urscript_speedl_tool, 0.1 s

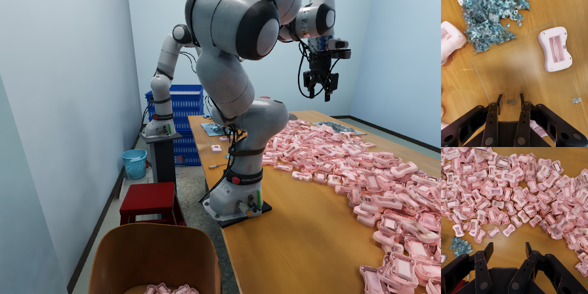R 383 168 956, 16 98 9, 48 0 -88, 70. L 80 505 1405, -1 100 -9, -100 0 9, 38. Camera 527, 0 36 93, 100 0 0

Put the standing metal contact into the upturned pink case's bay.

speedl(in_tool([0.000, 0.000, 0.000, 0.00, 0.00, 0.00]), a=5) # right
rq_move(55) # right
speedl(in_tool([0.001, -0.001, 0.017, 0.00, 0.00, 0.00]), a=5) # left
rq_move(148) # left
